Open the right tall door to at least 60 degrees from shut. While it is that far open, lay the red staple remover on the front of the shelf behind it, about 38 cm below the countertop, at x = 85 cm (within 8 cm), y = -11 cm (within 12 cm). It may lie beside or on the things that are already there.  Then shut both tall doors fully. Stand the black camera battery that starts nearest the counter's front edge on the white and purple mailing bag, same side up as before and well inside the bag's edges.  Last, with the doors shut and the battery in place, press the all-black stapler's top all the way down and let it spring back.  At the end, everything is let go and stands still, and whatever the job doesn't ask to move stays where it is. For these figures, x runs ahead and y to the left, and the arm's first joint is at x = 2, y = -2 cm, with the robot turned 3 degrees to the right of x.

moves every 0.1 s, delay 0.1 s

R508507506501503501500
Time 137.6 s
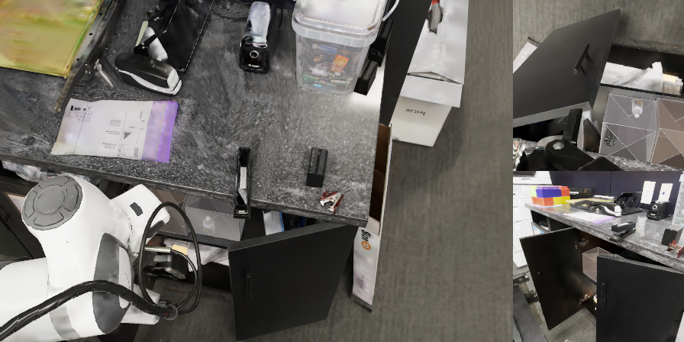C558 R461724341515598515401513509088e460636214

R517514512502506502500
R530527523503509503500
R537533529503511503500
R541536533503513504500
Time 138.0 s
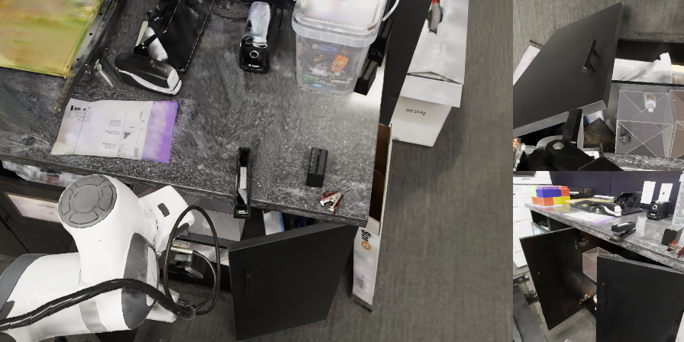C558 R470732347513598517402510520088e460634221

R542536534504514504500
R542535535504513504500
R542536534504513504500
R543536534504514504500
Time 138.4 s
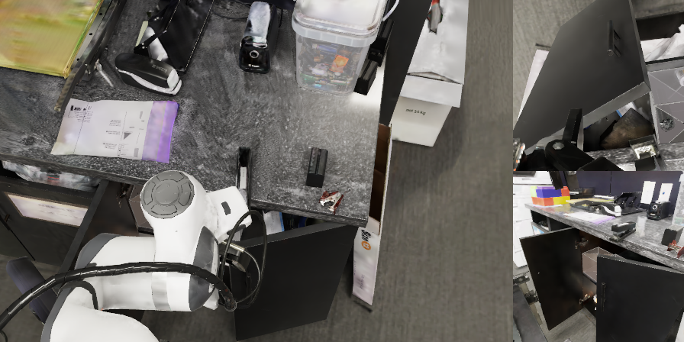C558 R487747361510598519408502540088e466632243

R543536534504514503500
R542536534504513503500
R543536535504513504500
R541537533504513504500
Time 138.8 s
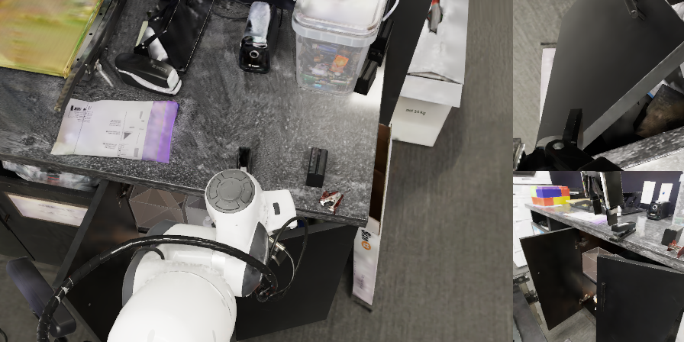C558 R508765376509597523420493560088e479637267

R538538532504512504500
R527540528503508502500
R521542524502506501500
R510542518501503501500
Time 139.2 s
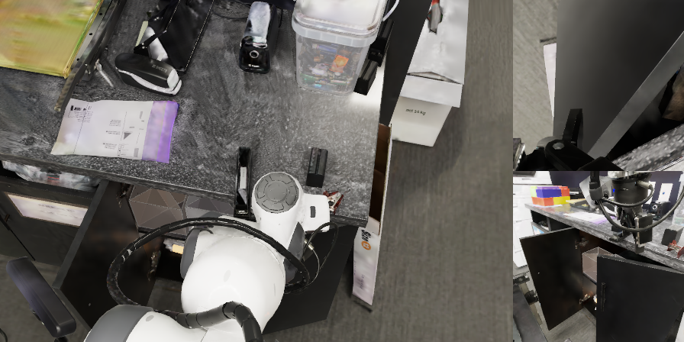C558 R519780386508596526429487569088e488647283

R506542515
R505536512
R505532512
R503527509
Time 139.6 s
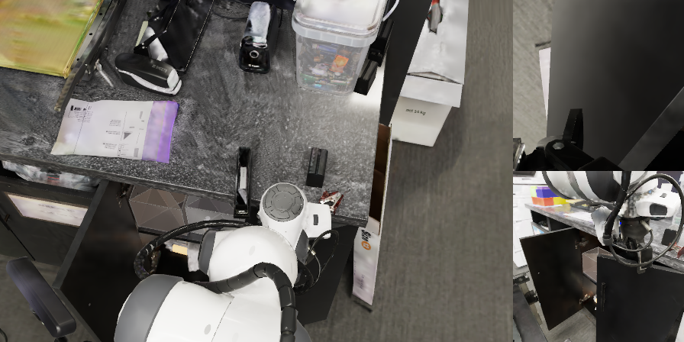C558 R522797391507596526430486570088e493658294

R503524507
R504515499
R505507491499500499500
R505500482498500499500
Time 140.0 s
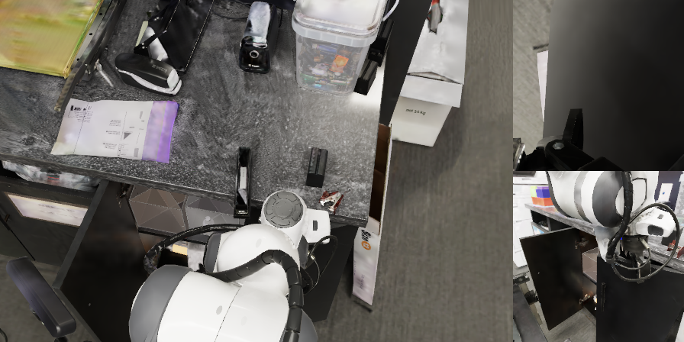C558 R523806392508596526430487570088e495663299

R504498478497501500500
R505497472496501500500
R507497468495501500500
R510497464494501500500
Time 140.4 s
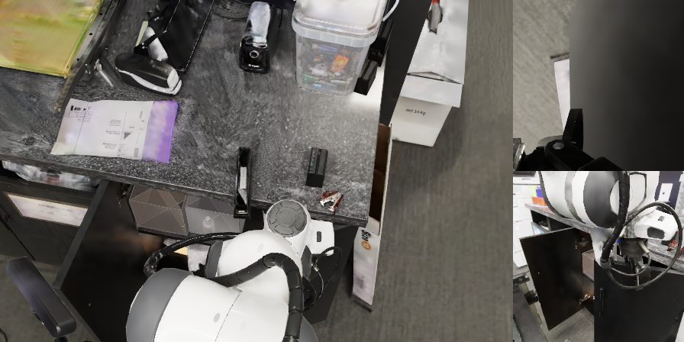C558 R525806383508597521431490572088e495660296

R513497462494501500500
R517497462494501501500
R519497462493501501500
R521497465493501501500
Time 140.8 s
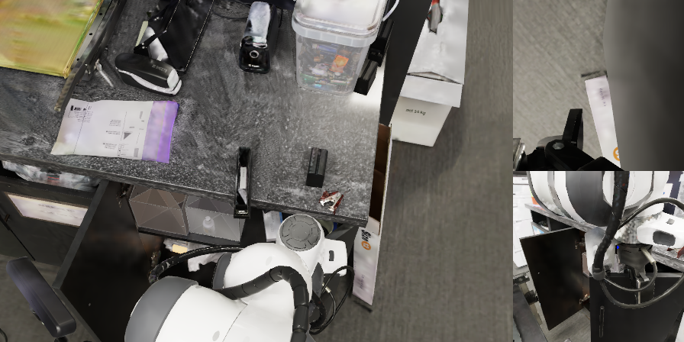C558 R531805368508599513432496573088e496656291

R522496467493502501500
R523497472493501501500
R523497474493501502500
R518498482495501501500
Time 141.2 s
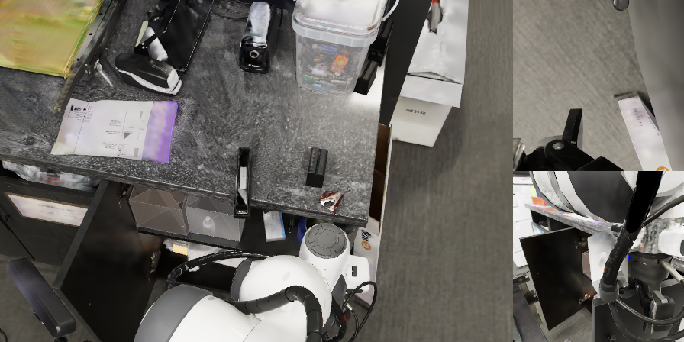C558 R540804355506600502434502575088e499653287

R513498488497501501500
R505499495
R501499499
hold
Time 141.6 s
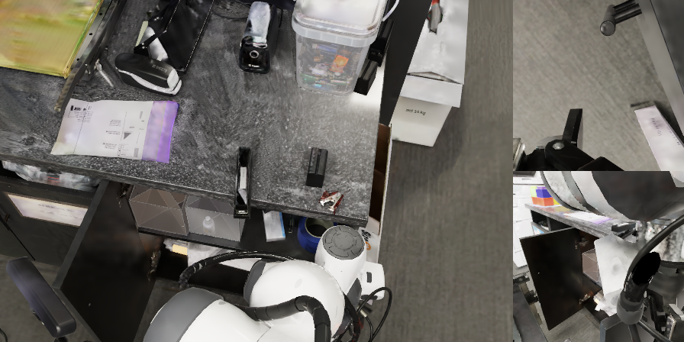C558 R545804351505600498435505576088e500653285

hold
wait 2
R497488505500500500475
R493478510500500500475
R489464519501499499478
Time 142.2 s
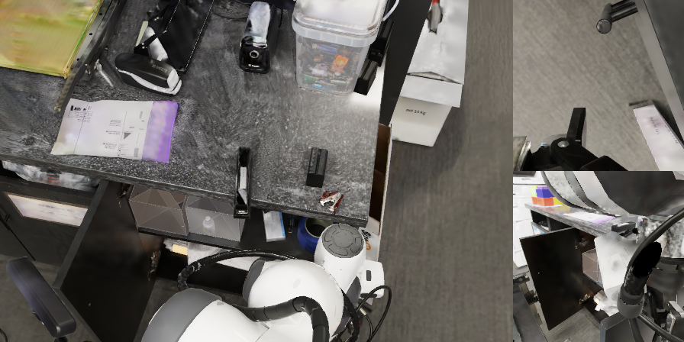C558 R543799353505600499434504575074e498651284

R488459525502499499488
R489458535504498496500
R490458541506497494500
R491460547508497492500
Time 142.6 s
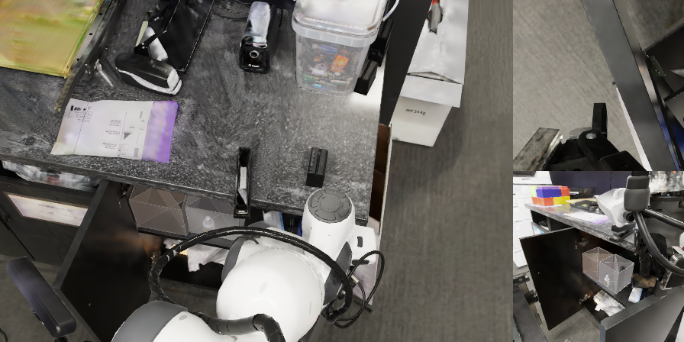C558 R539784365509599504432503574062e493646280

R494461547509497492500
R501468549509497492500
R505476549508497493500
R510488544507497494500
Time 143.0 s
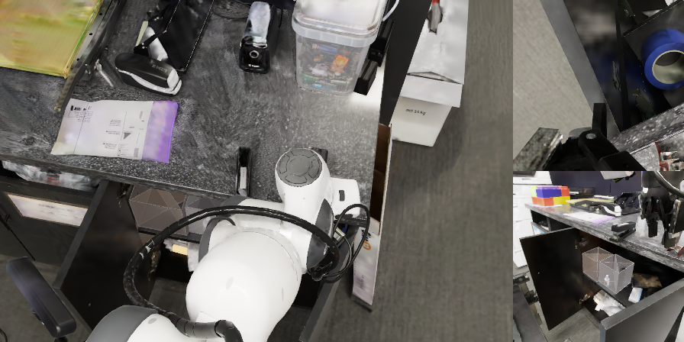C558 R536767388520596520428501570062e488645281

R513494539506497494500
R511497527505498496500
R507497520503499497500
R503498509
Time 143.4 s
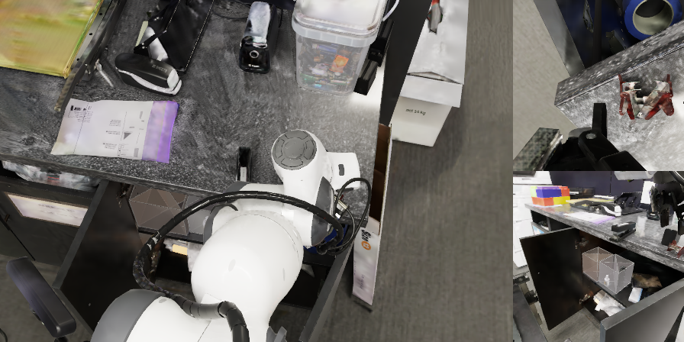C558 R540765399524593527426500568062e489649286

R501500504
hold
hold
hold
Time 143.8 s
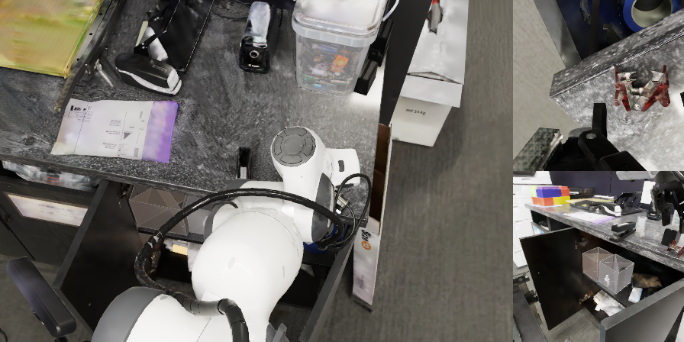C558 R540765401525593527426500567062e489650288

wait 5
R504511504
R507522508
R510533512
R510533512
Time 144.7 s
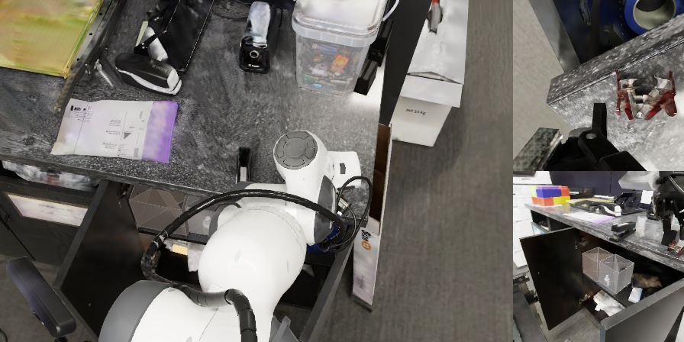C558 R542771403525593527426500567062e491653291

R508524509
R506517507
R503506504
R501501502
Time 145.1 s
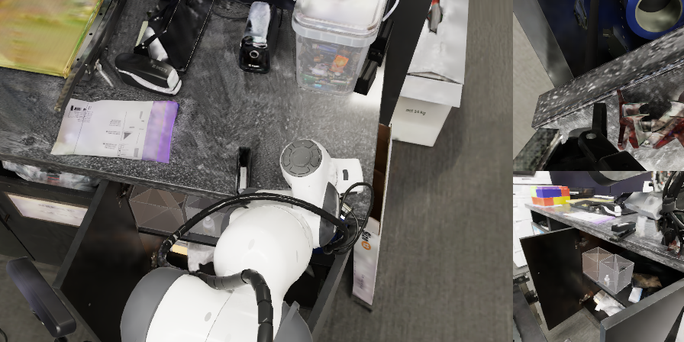C558 R545781407525593527426500567062e493660297

hold
hold
hold
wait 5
R500500499500501500460
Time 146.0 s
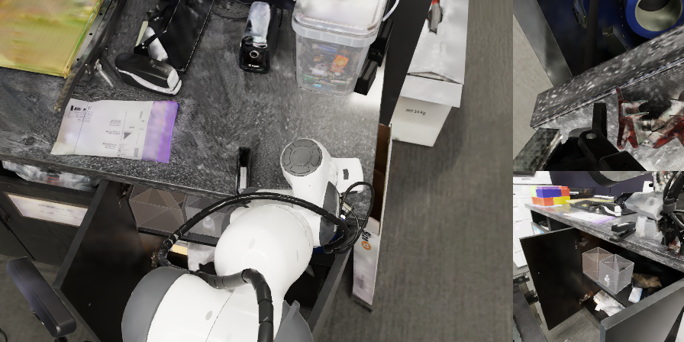C558 R545781407525593527426500567062e493660297

R500500499500501500460
R500500500500500500460
R500500500500500500460
R500500500500500500461
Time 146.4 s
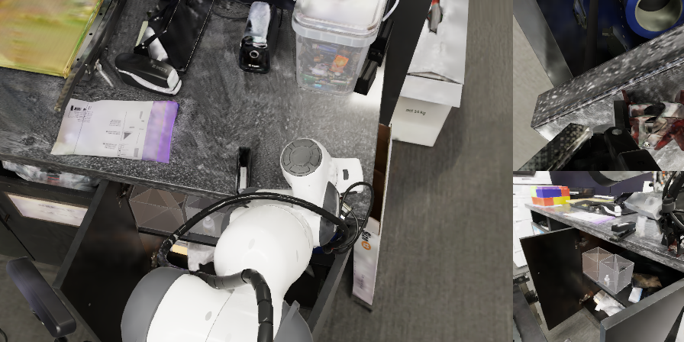C558 R545781406525593527427500568034e493660297

R500501500500500500470
R500501500500500500475
R500501500500500500475
R500494500500500500475
R500488500
R500484500
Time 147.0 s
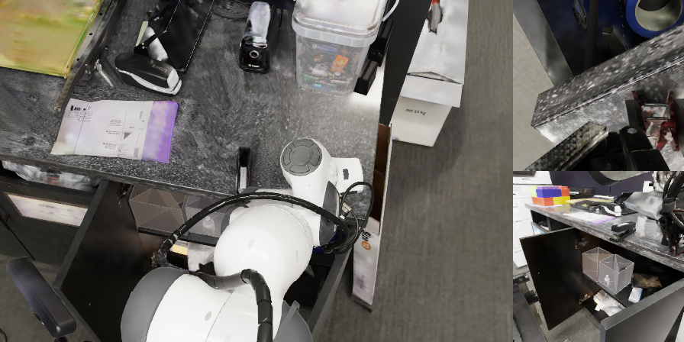C558 R545780407526593527427500568025e493660297

R499485500
R499493500
R500498500
hold
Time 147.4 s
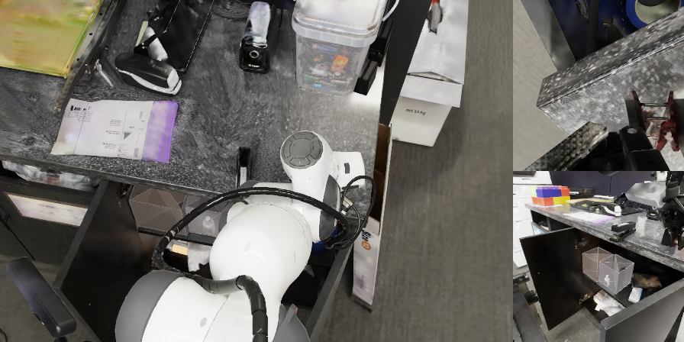C558 R545776406526593527427501568025e492658295

hold
R499498501
hold
hold
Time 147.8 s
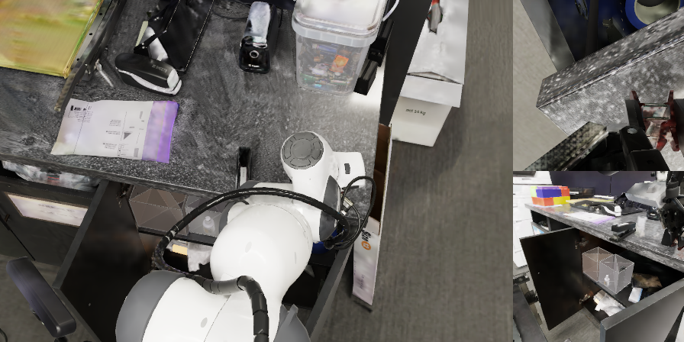C558 R545775407525593527427500568025e493658295

hold
hold
R493500490497499501490
R487500479495498502490
R475500464491496504490
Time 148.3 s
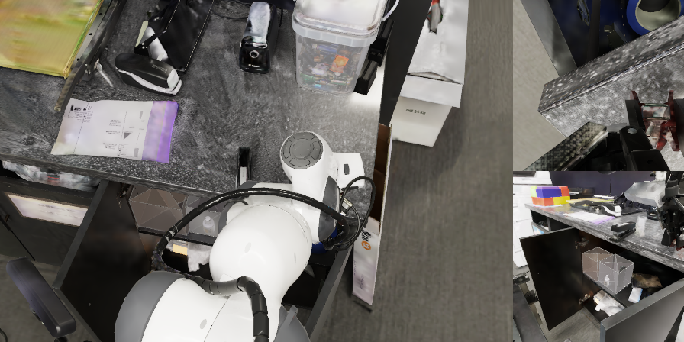C558 R542776403524594524426502567025e492656293

R469503456489494505490
R462520462491493508490
R460534473496493509490
R461549483499492510490
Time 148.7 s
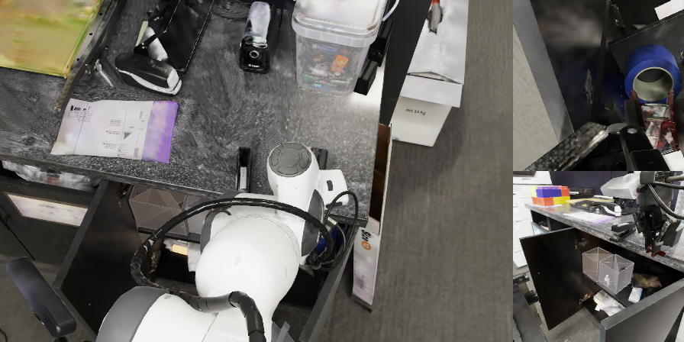C558 R529781388514598514420503560025e491651288

R463550489500492510490
R465550493501493510490
R465550493501493510490
R471554496502494508490
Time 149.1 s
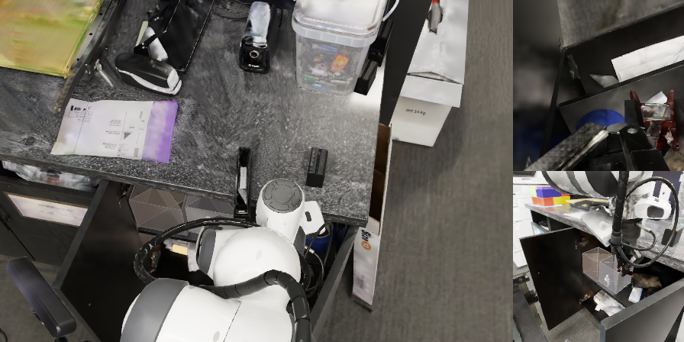C558 R513802382498599513414492550025e496658293

R477557501502496507490
R490561509503498503490
R498562515503499501490
R507562519504501498490
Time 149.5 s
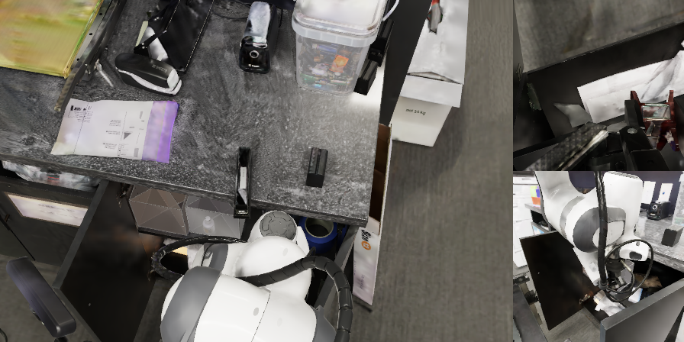C558 R505829383489598516412483545025e503677303

R510561521504502498490
R514557524505502496490
R517553528505501495490
R521544534506499492490
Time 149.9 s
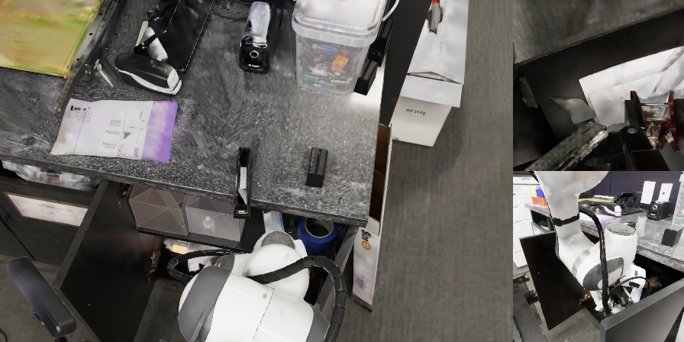C558 R509850390493597522413483546025e504697311

R523538538507498491490
R526528540507498490490
R527524540507498490490
R524519537506498490490
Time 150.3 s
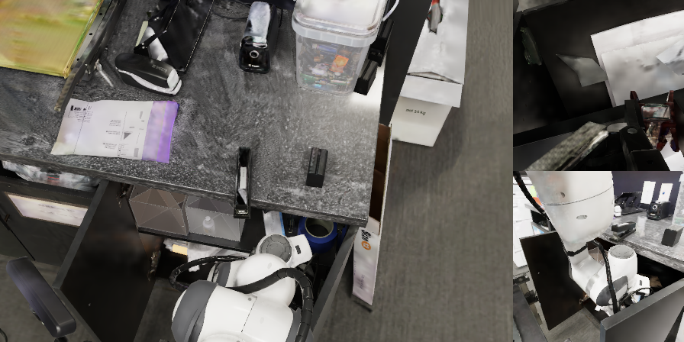C558 R520865407505594533410491542025e498722315

R519519534505498492490
R512517527503499496490
R508514522
R504512514
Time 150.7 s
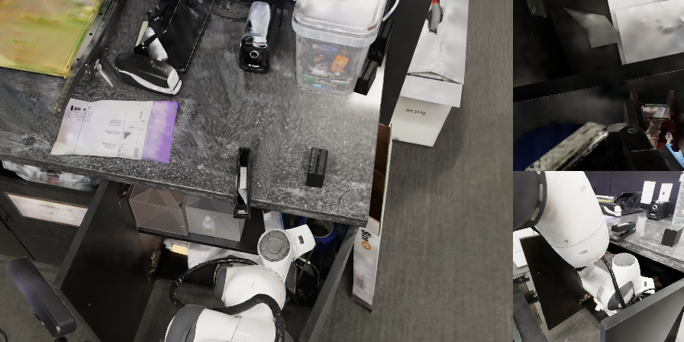C558 R525871417511592537409495540025e494738313

R501511510
R500507505
R500503503
hold
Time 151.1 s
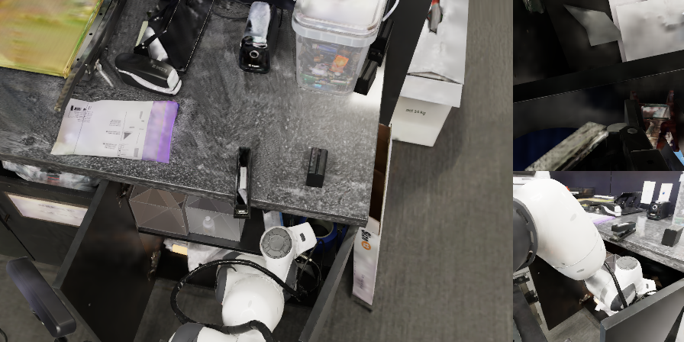C558 R526875420511592537409495540025e493748309

hold
hold
hold
hold
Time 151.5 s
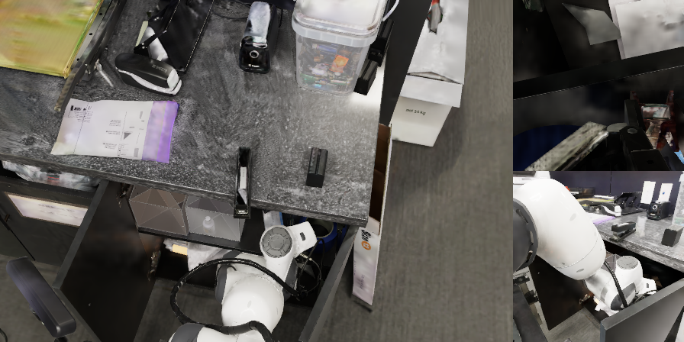C558 R525875421511592537408495540025e493748309

hold
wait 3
R500500500500500499529
R500500500500500499529
R499500500500500500529
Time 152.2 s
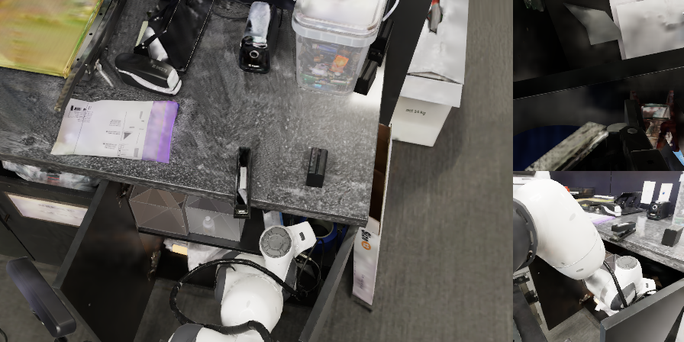C558 R525875421511592537408495540029e493748309

R500500500500500500520
R501500499500500500510
hold
R498489493
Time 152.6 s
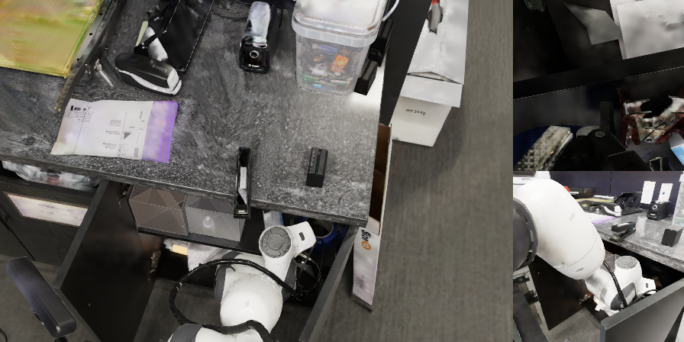C558 R526875421512592537408495540054e493746310

R496479486
R490470466494501503500
R484471451489502505500
R478471443486501506500
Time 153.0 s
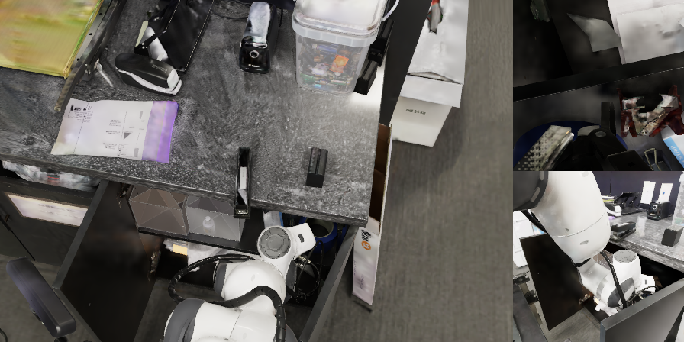C558 R523867412510594533409495541053e495728315

R476470442485501507500
R473464448486501506500
R472455457490499505500
R468448466493498503500
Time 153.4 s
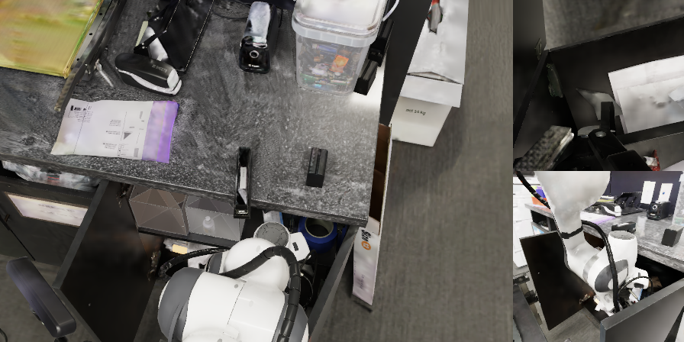C558 R513853391502599514410496542053e495700315

R468446470495497503500
R469445474495497502500
R469446474495497502500
R464449478495496502500
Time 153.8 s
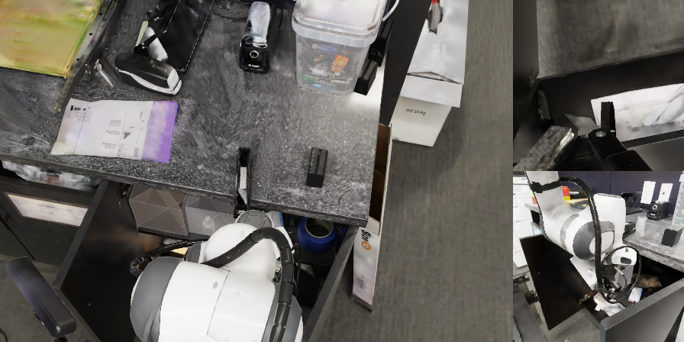C558 R500831380497600506408495538053e491675308

R459451482496494502500
R453456489495492501500
R450459495495491501500
R445465502495491500500
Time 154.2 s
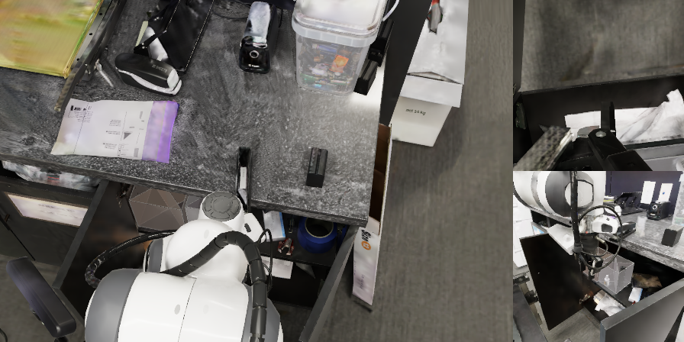C558 R479809374495600499404495526053e482658298

R445468505495490500500
R445469507495489500500
R446468508495489500500
R447469508495490500500
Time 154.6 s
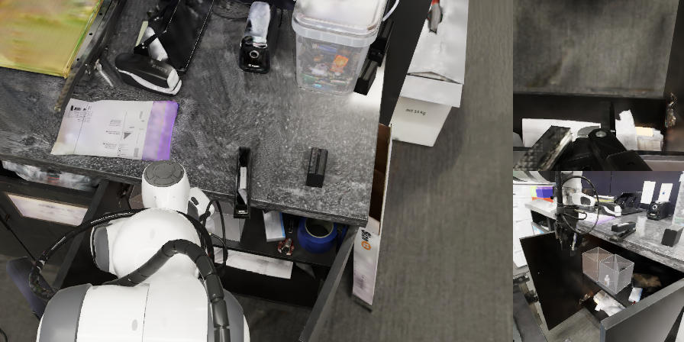C558 R457797376495600492401496512053e474653295

R445471507495490500500
R442477510495491502500
R440482511495492504500
R439492515495494506500
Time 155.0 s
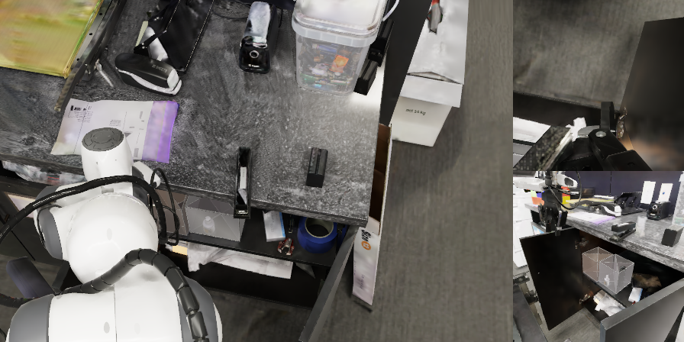C558 R432785379495599485400494497053e467654295

R439498516495496507500
R440503516496497508500
R443504515496497508500
R454503513496498506500
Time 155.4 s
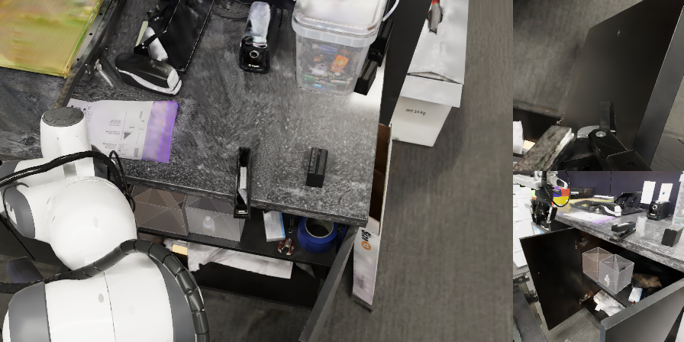C558 R406785385485597479402483491053e462663303

R462502512496499505500
R473501509498499504500
R481501506498499503500
R492501502
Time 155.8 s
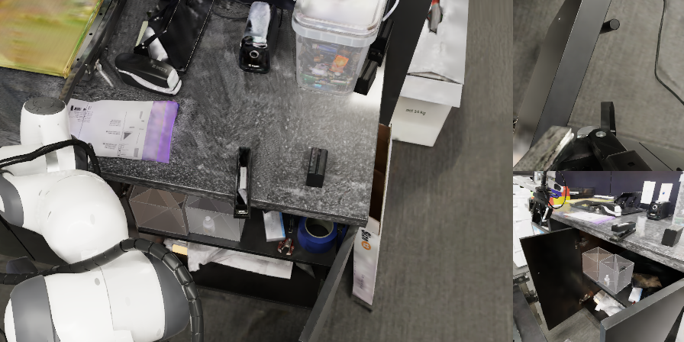C558 R391786389479594475404475489053e457672309

R498500501
hold
hold
hold
R504512499500500500460
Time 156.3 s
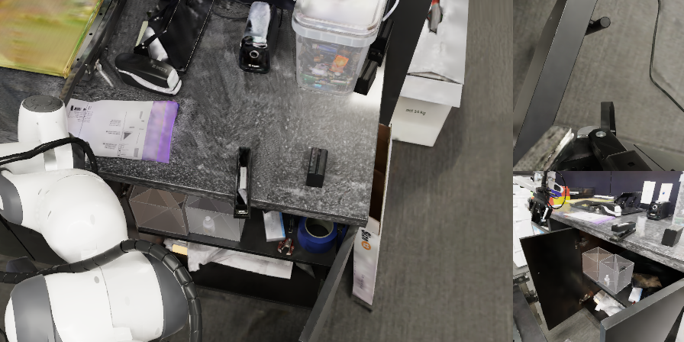C558 R389786389478594474404474489053e457675310

R506523498500500500460
R507535499501500500460
R507536499501500500460
R511524498501500499470
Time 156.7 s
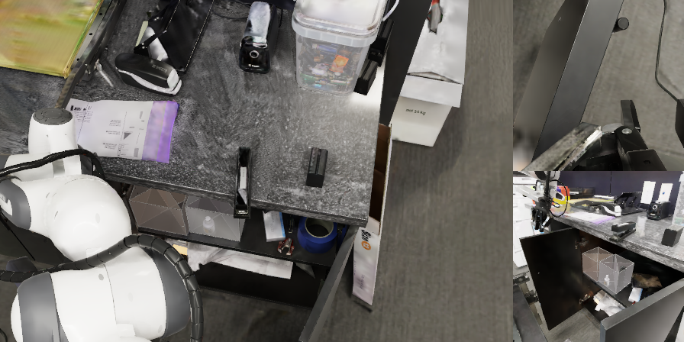C558 R392796388478594474404474489025e457677311

R516512496501500499480
R519502496501500499489
R519500494
R525500494502500498500
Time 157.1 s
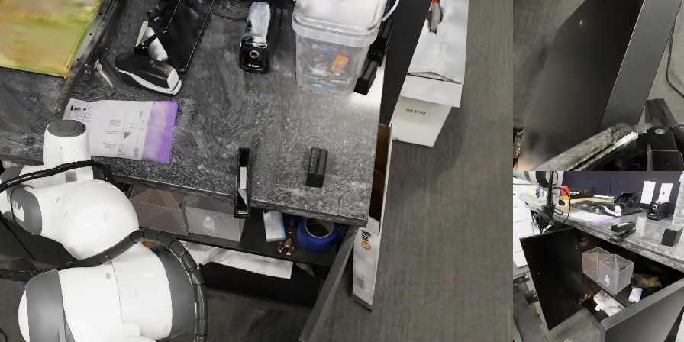C558 R399801387479594475404476489000e460675311

R533501492504500497500
R544501494507500495500
R550501495508500494500
R552502501513501494500
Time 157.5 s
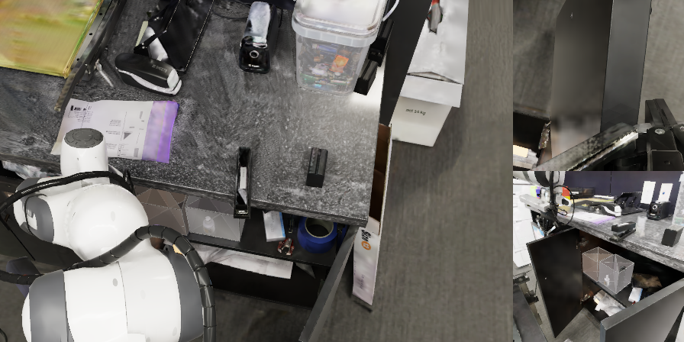C558 R412801385483597481403481488000e464669308

R552502506518502496500
R551503512523503497500
R550504516523503497500
R546506524525505498500
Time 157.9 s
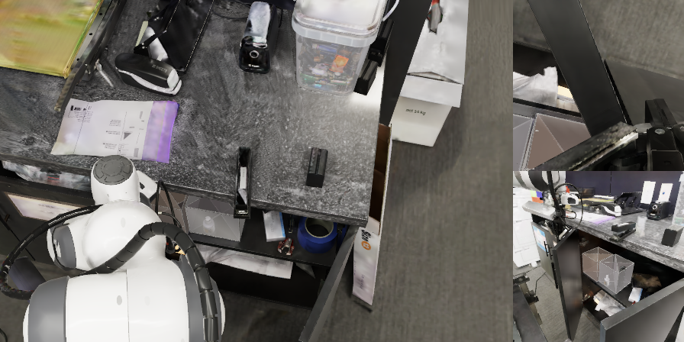C558 R433801390488599509401489488000e468661302

R542507528525506500500
R537509532524507501500
R533511535522507502500
R524509536518507502500
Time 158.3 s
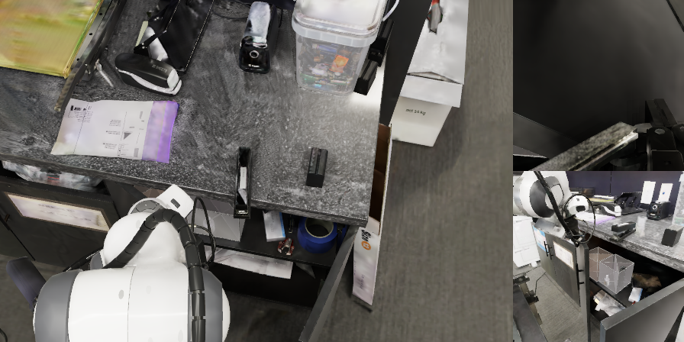C558 R452804403490588547401491495000e469666306

R519509533514506502500
R514506529511506501500
R512504528511505501500
R508505520508504501500
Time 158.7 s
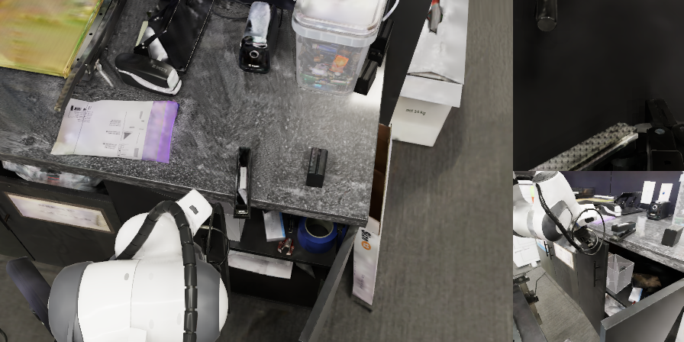C558 R458807414492579561401489501000e468675312

R504505515506503501500
R503502510503502500500
R501500508
R501501506
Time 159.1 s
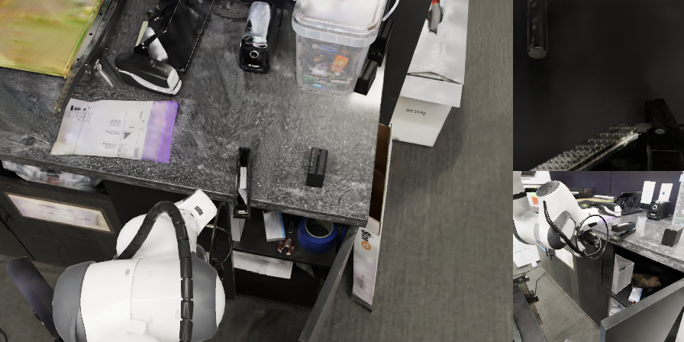C558 R460808419494574567401488504000e467681314

R502501507
R501502505
R500501504
R500499504
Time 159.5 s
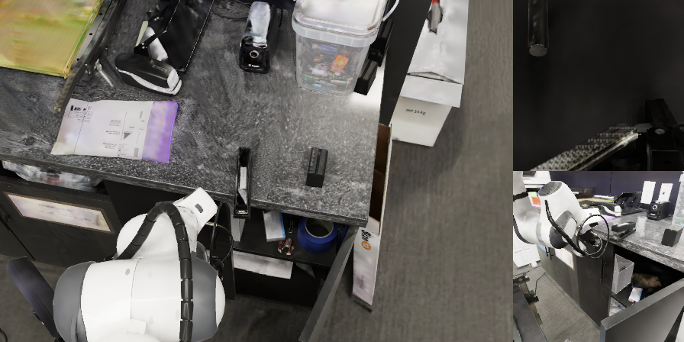C558 R460808420494575566401488504000e467681314

R500499504
R500499504
R500499504
R500499504
R500499504
R500497492496499499500
R500495479492499499500
R507489458485500497500
R513485447482500496500
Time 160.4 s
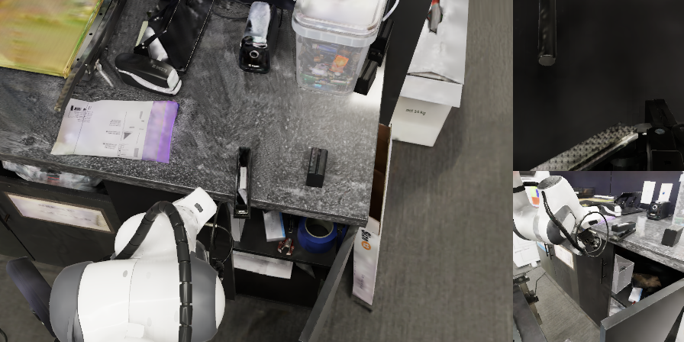C558 R462807412495582558401491505000e467673310

R529480446482501495500
R540477451483503495500
R551480455484503494500
R551480458484502494500
